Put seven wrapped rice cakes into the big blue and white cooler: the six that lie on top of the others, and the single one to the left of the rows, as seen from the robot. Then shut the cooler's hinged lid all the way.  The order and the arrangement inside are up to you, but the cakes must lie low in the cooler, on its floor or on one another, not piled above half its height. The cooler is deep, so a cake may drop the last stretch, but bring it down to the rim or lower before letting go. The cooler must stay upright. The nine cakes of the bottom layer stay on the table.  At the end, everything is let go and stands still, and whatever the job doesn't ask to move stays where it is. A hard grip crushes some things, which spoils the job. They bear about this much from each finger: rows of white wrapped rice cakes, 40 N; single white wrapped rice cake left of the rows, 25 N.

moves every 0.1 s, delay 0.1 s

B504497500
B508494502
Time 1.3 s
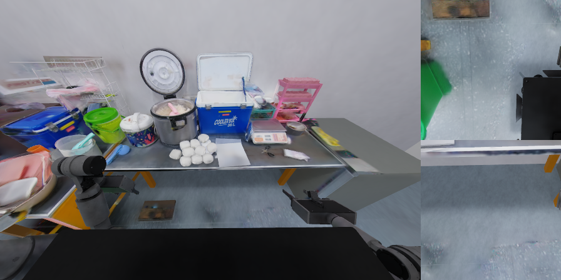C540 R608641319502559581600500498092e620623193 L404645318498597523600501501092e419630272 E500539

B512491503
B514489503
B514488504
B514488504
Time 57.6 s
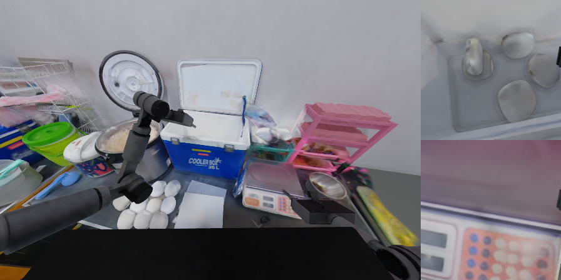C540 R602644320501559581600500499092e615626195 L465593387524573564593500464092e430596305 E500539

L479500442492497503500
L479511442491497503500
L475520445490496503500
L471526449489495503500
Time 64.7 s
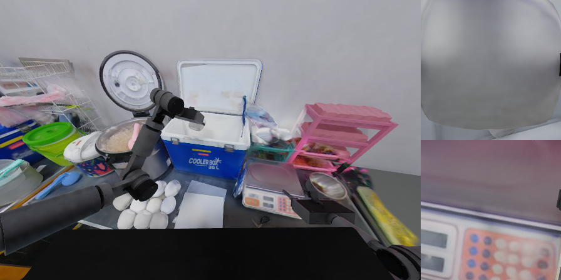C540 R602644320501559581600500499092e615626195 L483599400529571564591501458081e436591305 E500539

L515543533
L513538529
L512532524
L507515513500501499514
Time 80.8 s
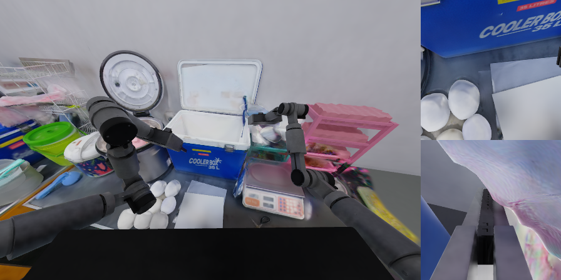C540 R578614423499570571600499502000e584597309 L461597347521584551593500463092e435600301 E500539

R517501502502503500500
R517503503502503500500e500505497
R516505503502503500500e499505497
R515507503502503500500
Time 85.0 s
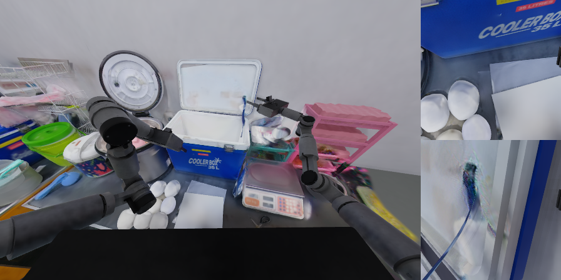C540 R564574435441500581581499559091e593599308 L461597347521584551593500463092e435600301 E500539

R486499510
R486500509
R487499507
R486498505
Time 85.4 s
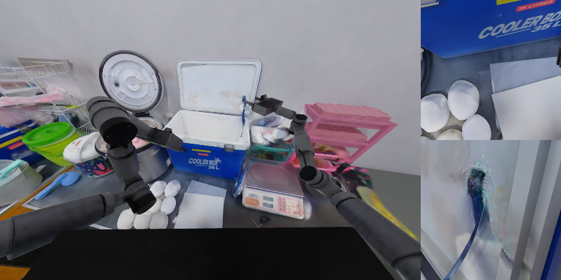C540 R558574439441500581581500559092e591596310 L461597347521584551593500463092e435600302 E500539

R490492497502500497500
R494487489503500495500
R493484482505500493500
R492479478507500491500
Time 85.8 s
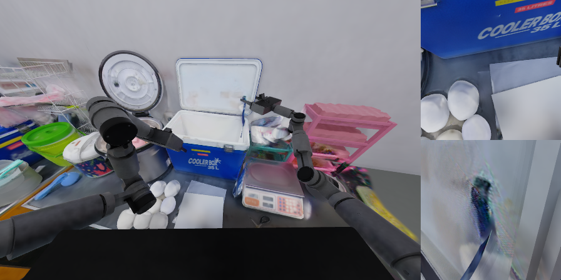C540 R557570436442501582581494558093e589597309 L462597347521584550593500463092e435600302 E500539

R492478474508500489500
R491477471509499488500
R491480467510500485500
R491482463511500484500
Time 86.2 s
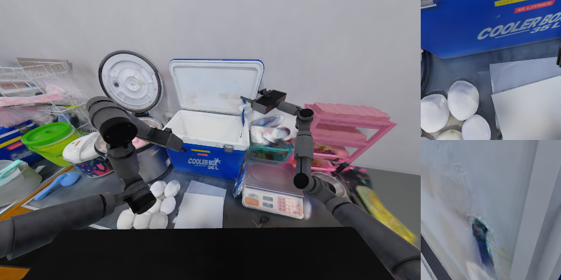C540 R553560424442500581578472556093e588603305 L461597347521584551593500463092e435600301 E500539

R492489460513500482500e509520488
R493496459514500480500e513522485
R495500464514500479500
R498500470514500479500
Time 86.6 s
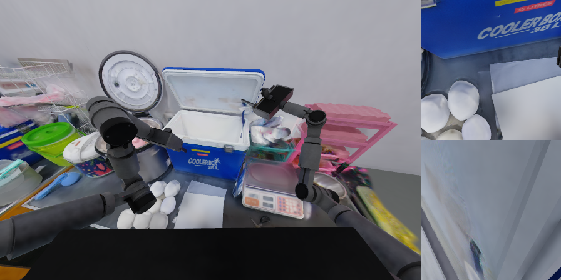C540 R550556407441500581565440547092e591611300 L461597347521584551593500463092e435600301 E500539

R499503472514500479500
R500505471515500479500
R499511468515500479500
R499514466514500480500
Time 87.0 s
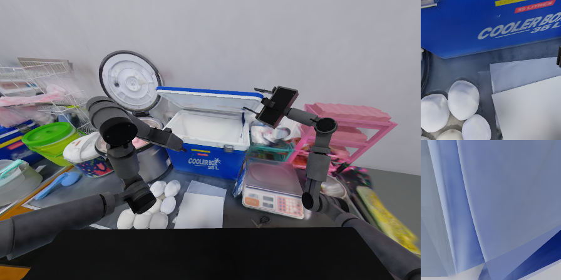C540 R549560394441501581541414531092e598618293 L461597347521584551593500463092e435600301 E500539

R499520465514500480500
R499527465513500481500
R499527470511500485500
R499525474509500488500
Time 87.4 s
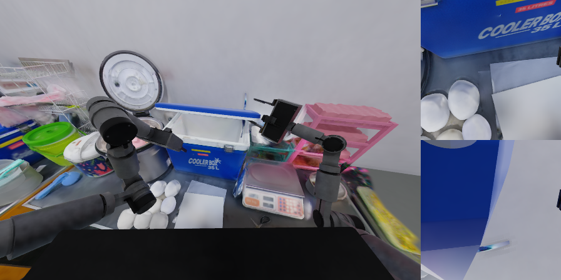C540 R549571379441502580513402512093e606628279 L461597347521584551593500463092e435600302 E500539

R500525477507500490500
R500525479506500491500
R499522484505500493500
R499517489503500496500
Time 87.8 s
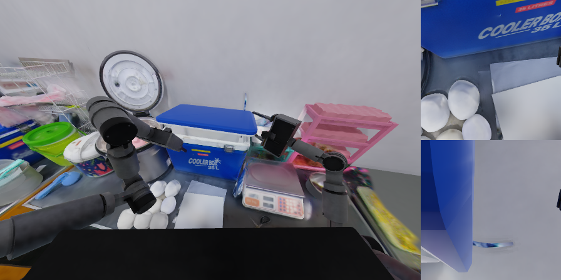C540 R549580371441502580502400504093e610634268 L462597347521584551593500463092e435600301 E500539

R501514489502500498500
R502512488501500498500
R506507485
R511501483
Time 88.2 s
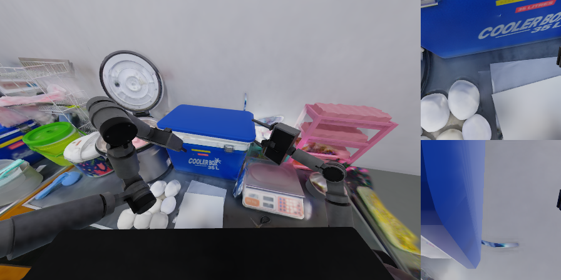C540 R549585366440503580499400502093e613636260 L461597347521584551593500463092e435600301 E500539

R513499483
R512498484
R515497479
R519493473e525495476
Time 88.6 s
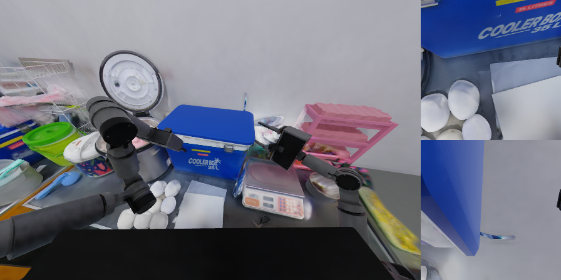C540 R556583358441501580500400501092e619636253 L461597347521584551593500463092e435600301 E500539

R522492469e529493472
R524491467
R514496481
R503500495
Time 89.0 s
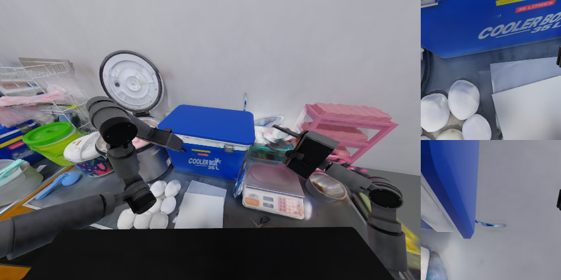C540 R564579347441501581500400501092e628633244 L462597347521584550593500462092e435600302 E500539

hold
hold
hold
hold
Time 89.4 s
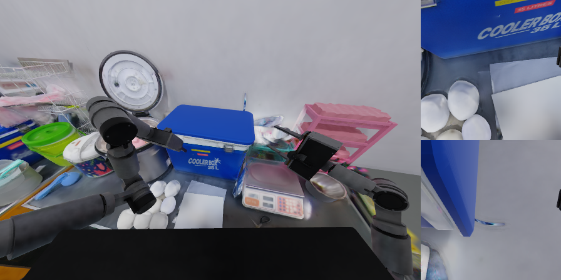C540 R564579347441501580500400501092e629633243 L462597347521584551593500463092e435600301 E500539

hold
hold
hold
hold
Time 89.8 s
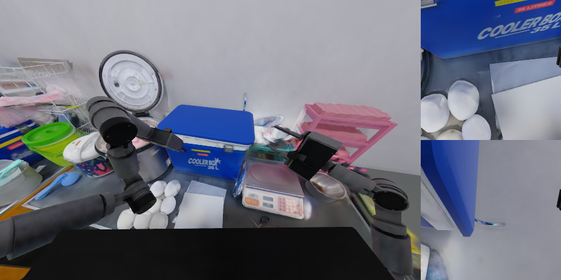C540 R564579347441501580500400501092e629633243 L462597347521584551593500463092e435600301 E500539

hold
hold
hold
hold
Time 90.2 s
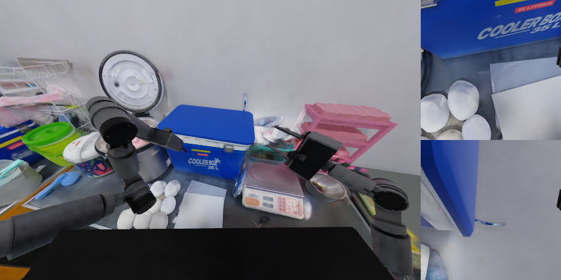C540 R564579347441501580500400501092e629633243 L462597347521584551593500463092e435600301 E500539

done
